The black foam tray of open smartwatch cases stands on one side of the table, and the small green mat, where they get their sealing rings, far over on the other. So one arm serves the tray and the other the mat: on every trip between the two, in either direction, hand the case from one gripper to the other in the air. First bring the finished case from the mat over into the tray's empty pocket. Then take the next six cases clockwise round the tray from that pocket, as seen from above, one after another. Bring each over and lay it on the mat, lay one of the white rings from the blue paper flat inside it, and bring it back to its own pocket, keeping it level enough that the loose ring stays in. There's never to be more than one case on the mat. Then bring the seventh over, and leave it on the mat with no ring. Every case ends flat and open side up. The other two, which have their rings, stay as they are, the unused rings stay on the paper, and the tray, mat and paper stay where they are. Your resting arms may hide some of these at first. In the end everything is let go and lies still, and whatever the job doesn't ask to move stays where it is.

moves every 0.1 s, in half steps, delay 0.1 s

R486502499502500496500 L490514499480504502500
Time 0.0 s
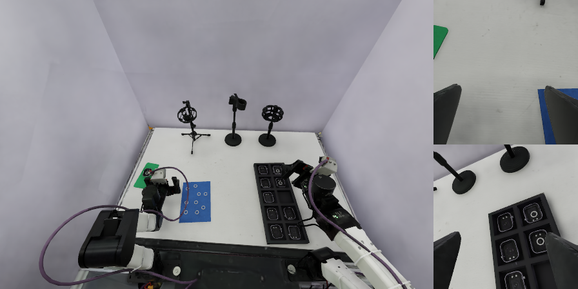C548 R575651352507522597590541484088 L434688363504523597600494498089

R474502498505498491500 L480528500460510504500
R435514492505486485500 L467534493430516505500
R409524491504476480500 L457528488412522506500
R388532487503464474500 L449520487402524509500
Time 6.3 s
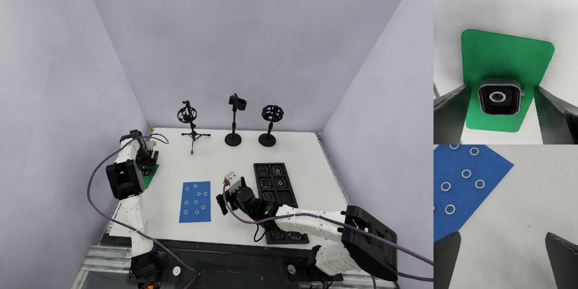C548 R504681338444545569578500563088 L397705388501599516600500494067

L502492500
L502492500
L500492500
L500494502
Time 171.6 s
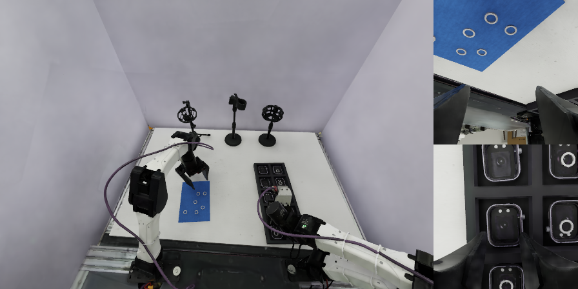C548 R558695323504570572600498497033 L474682353510599487578500563070

R494520499496494504500
R494518497494494503500
R493516495494492503500
R493514495494492503500
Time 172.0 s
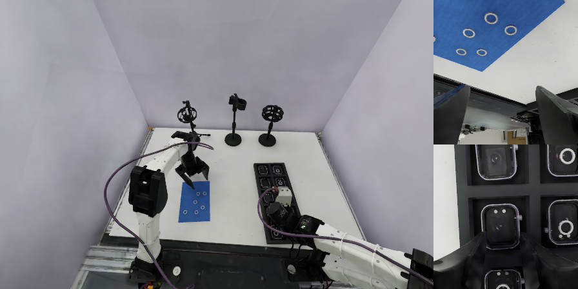C548 R559697323504570571600498496033 L474682353510599487578500563070

R491510495496492504500
R489508495496492504500
R488506497496494504500
R488504497497494506500
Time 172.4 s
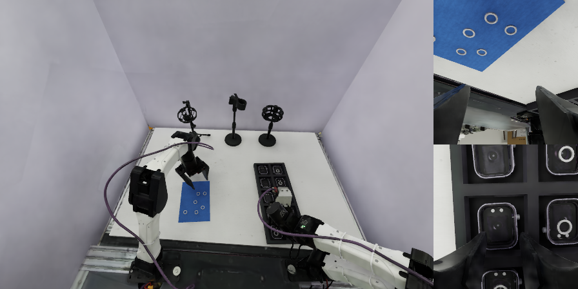C548 R559698322505570571600497496033 L474682353510599487578500563070

R488504497497494506500
R490504497496494504500
R492504499498496504500
R496502498
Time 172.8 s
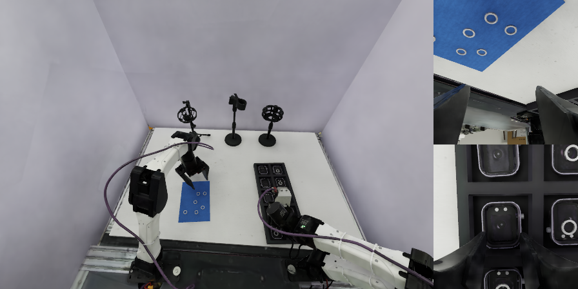C548 R558698322502571570600499499033 L474682353510599487578500563070

hold
hold
hold
hold
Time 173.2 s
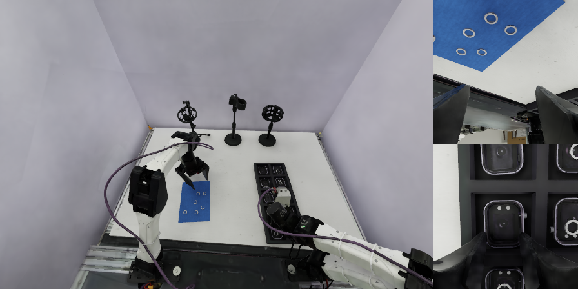C548 R558698322501572570600500499033 L474682353510599487578500563070

R500498504502500500520
R503498506500500500520
R501498506500500500515
R500500504
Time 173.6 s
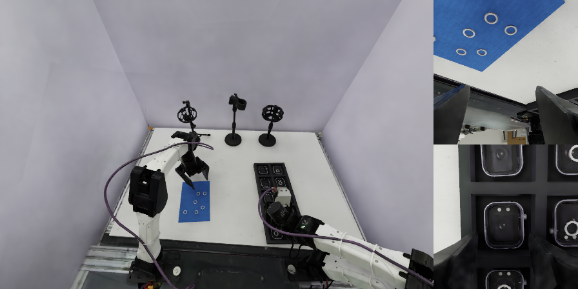C548 R558698323501571570600500498053 L474682353510599487578500563070

R496506502
R496510502
R498514500
R500514498
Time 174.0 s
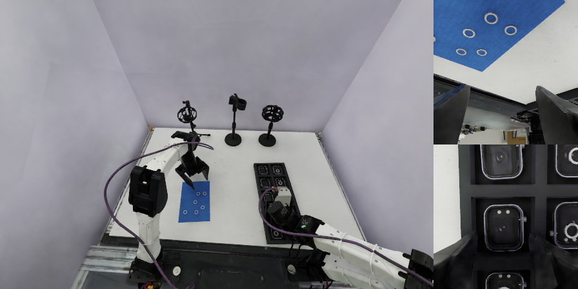C548 R558699323501571570600500499053 L474682353510599487578500563070

R500512498500500498494
R500510498500500498494
R500508498
R500506498
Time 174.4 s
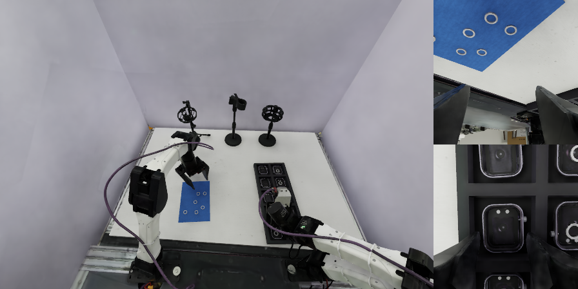C548 R558700323501571570600500499048 L474682353510599487578500563070

R500504500
R500504500
R500504500
R502504500
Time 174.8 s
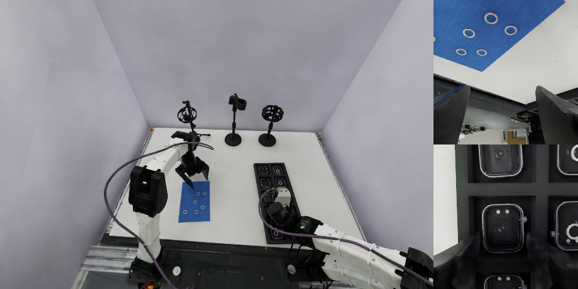C548 R558700323501571570600500499048 L474682353510599487578500563070

hold
hold
hold
R502500500500500500460
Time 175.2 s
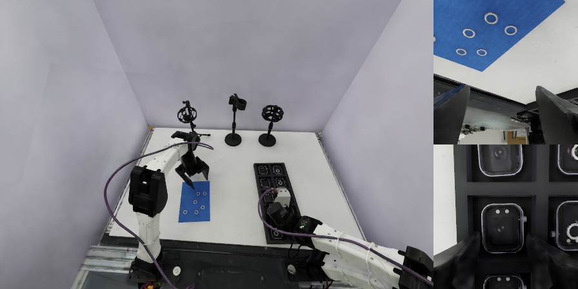C548 R558700323501572570600500499048 L474682353510599487578500563070

R502500500500500498460
R502500500500500498460
R502500500500500498460
R502500500500500498460
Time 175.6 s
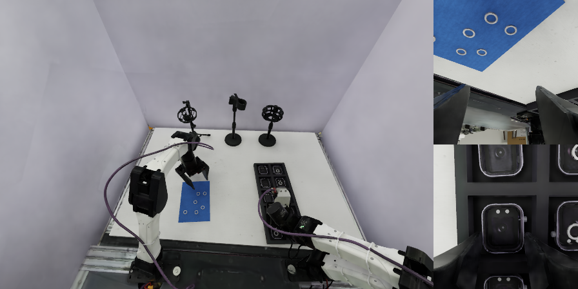C548 R558700323501572570600500499043 L474682353510599487578500563070

R502480502
R502462504
R504446502
R502434502500500498490
R483418508502492502490
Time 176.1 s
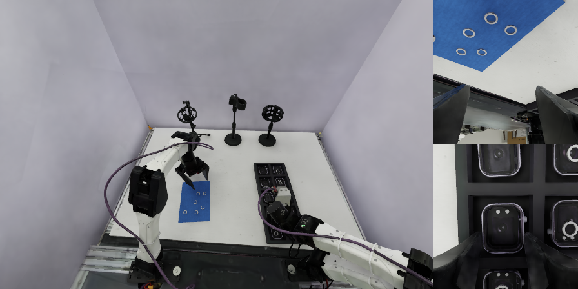C548 R558696323501572570600499499043 L474682353510599487578500563070

R469412511502482502490
R408420527507462505490 L518500496500494500500
R353434540509444509490 L536498495498490500500
R311464538505424506490 L563498490498490500500
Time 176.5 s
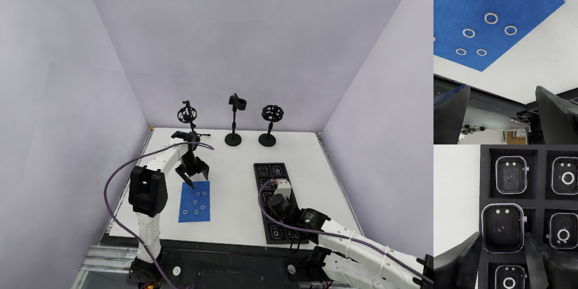C548 R550684327494569573600500509043 L474682353510599487577501564070

R293482538502414504490 L585498486498492502500
R300486535500414504490 L595498489500498500500
R304474535501418510490 L594498493
R321470539501432510490 L572500497500498498500
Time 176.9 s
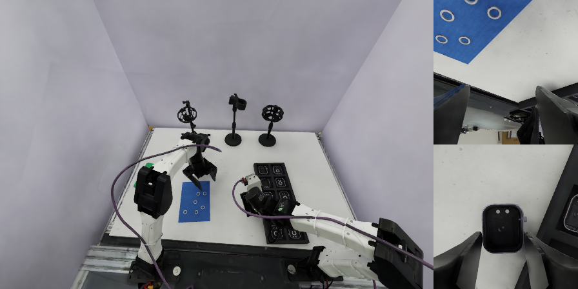C548 R525688332474573562590495543043 L487682350509599488577501564070

R339474538499442510490 L558500498500498498500
R369476541499458510490 L546508502502500496500
R390474545501472512490 L543516504506500495500
R418472542501484512490 L536522499
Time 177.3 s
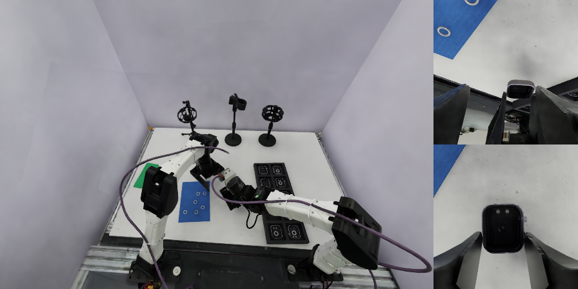C548 R507688339463575555580496560043 L492683350509599489577500564070

R436470540503492512490 L529528493502500496500
R456472526503494512490 L523526486
R467474513501494512490 L519518486498500498500
R476476506501494510490 L517510486
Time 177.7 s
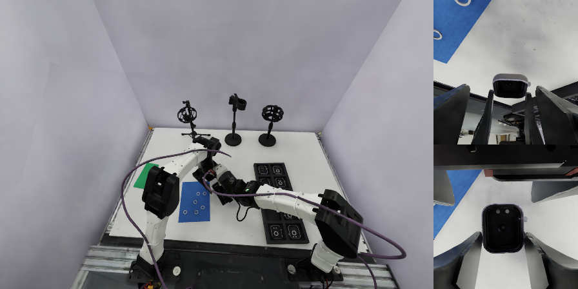C548 R502688343461574555579496561043 L494688349509599488577501564070

R476476506501494510490 L515504487498502498500
R476476506501494510490 L515500487
R476476506501494510490 L513496491
R478478506501494510490 L513496491
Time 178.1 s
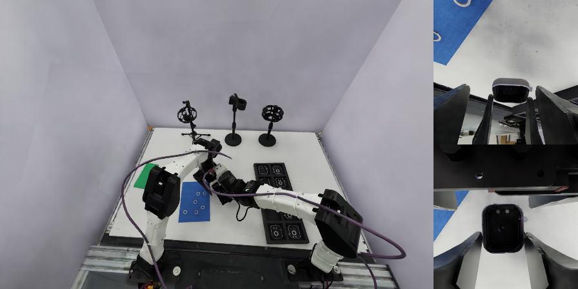C548 R500686343459573555579498562043 L494689348508599488577501563070

R486486503501496506490 L513496491
R494494503 L513496491
R498498502 L513496491
L511496493
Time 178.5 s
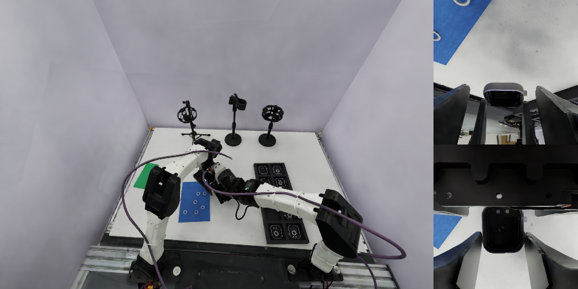C548 R499685343457572554577500563043 L495689348508599488578501563070

L508496495
L504496498
hold
hold
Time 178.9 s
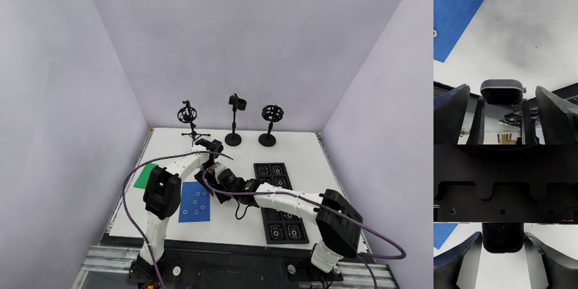C548 R499685344456572554577500563043 L496689347509599487578501563070

hold
hold
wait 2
L500498500500500500460
L500498500500500500460
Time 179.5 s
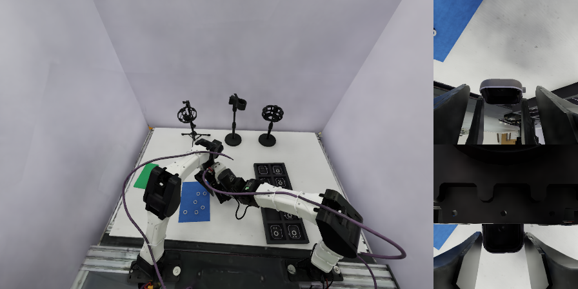C548 R499685344456572554577500563043 L496689347509599487578501563060

L500498502500500500460
L500498502500500500460
L500498502500500500460
L500498504502500500460
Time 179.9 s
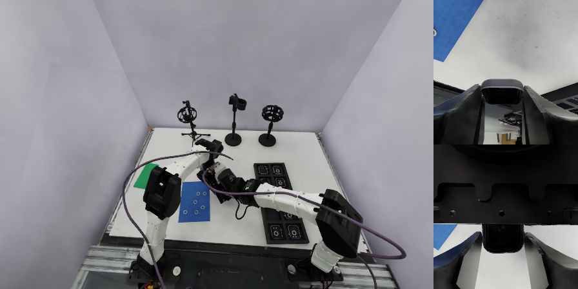C548 R499685344456572554577499563043 L496689347509599487578501563044

R500500500500500500521 L502498504
R500500500500500500521 L502498504
R500500500500500500520
R500498500
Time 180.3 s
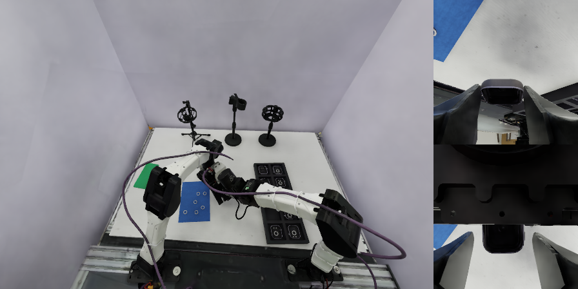C548 R499685344456572554577500563063 L496689347509599487578501563044

R518492480498500498500 L481498514500512500490
R534486461496500496500 L462496524498524500490
R569480443496496496500 L421498538498552500490
R600472430496490496500 L382510543494574503490
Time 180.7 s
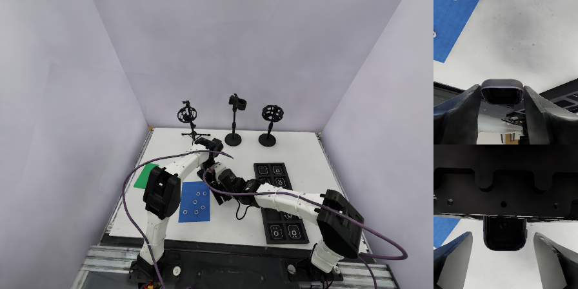C548 R501684342457572554577499563063 L495685350511599490582496557044

R617474439498492498500 L337526540491590507490
R616480453498492498500 L316532530489602509490
R598492471498498498500 L316526526491610509490
R578504476496500496500 L322520527493616509490
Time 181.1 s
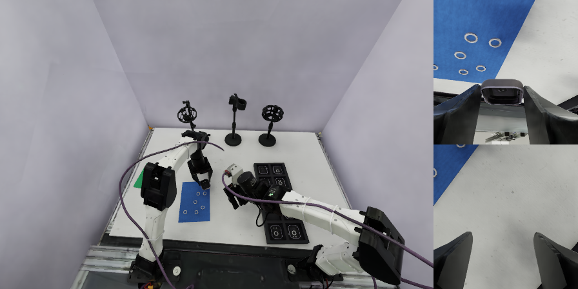C548 R518678337455570556578499563063 L473687358506599487597497523044

R548510479494498497500 L332520532493618507490
R528514477494496497500 L338522534493618509490
R514516477494494497500 L340524533493618509490
R510516477494494497500 L341524535493616509490
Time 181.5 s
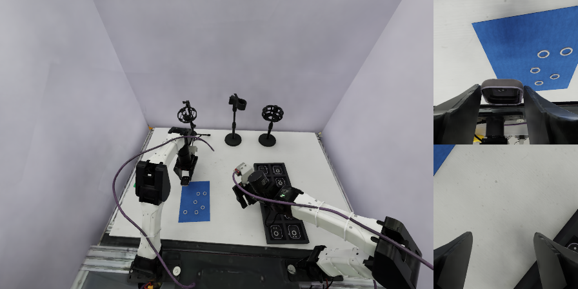C548 R523677337456570557579499562063 L451688364498599488596499473044

R510514479494496497500 L339524539495616509490
R508512479494496497500 L338526546495616509490
R508510481494496497500 L333528544495616509490
R507508485 L331522544495616509490
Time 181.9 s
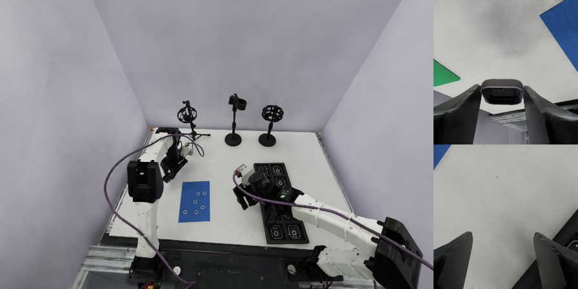C548 R524678335456571555578500562063 L430690370491599492572500431044

R503504492 L332520546497606508490
R502504496 L334514550501594508490
L360524546505562508490
L385542537507532507490
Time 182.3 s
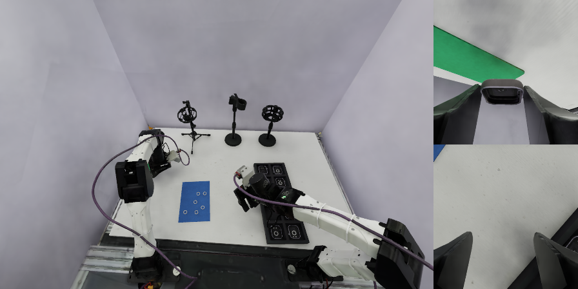C548 R524679334456572554577500563063 L406693376488599497539502408044

L429558519501516506490
L464574501492510505490
L485578485486508501490
L490572479484506502490
